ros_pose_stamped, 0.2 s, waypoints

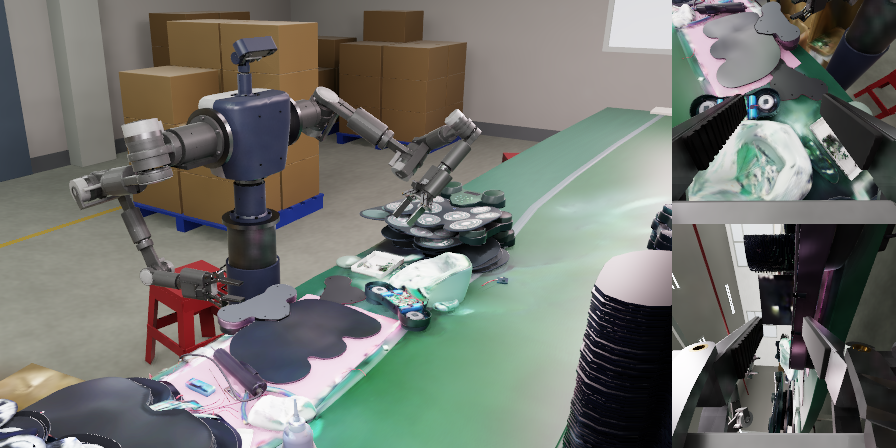R 174 -259 62, 99 14 6, 6 -1 -100, 42. L 479 137 222, -38 -59 -71, -84 54 0, 73. Camera 1333 -1481 873, -53 78 -34, 83 56 0
right_pose: {position: {x: 0.1740, y: -0.2588, z: 0.0616}, orientation: {x: -0.524, y: 0.444, z: -0.481, w: 0.546}}
right_gripper: {position: 0.0421}
left_pose: {position: {x: 0.4786, y: 0.1374, z: 0.2216}, orientation: {x: 0.445, y: -0.810, z: 0.183, w: 0.335}}
left_gripper: {position: 0.0730}

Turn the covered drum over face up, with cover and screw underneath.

right_pose: {position: {x: 0.1846, y: -0.2573, z: 0.0435}, orientation: {x: -0.494, y: 0.513, z: -0.506, w: 0.487}}
right_gripper: {position: 0.0433}
left_pose: {position: {x: 0.4786, y: 0.1373, z: 0.2216}, orientation: {x: 0.444, y: -0.811, z: 0.183, w: 0.334}}
left_gripper: {position: 0.0748}
